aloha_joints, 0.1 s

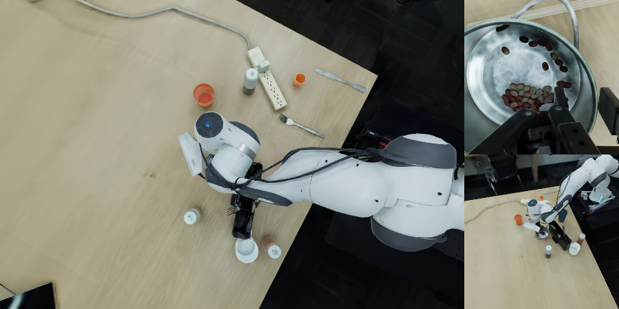R joints 34 58 -25 -83 33 131 127, 673 183 40, -5 5 -100, 75 -66 -7, 32. Camera 585 283 1034, 3 -11 -99, -90 -44 2
[0.599, 1.005, -0.437, -1.452, 0.582, 2.292, 2.213, 0.37]

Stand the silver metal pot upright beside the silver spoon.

[0.598, 1.005, -0.436, -1.450, 0.583, 2.293, 2.212, 0.33]
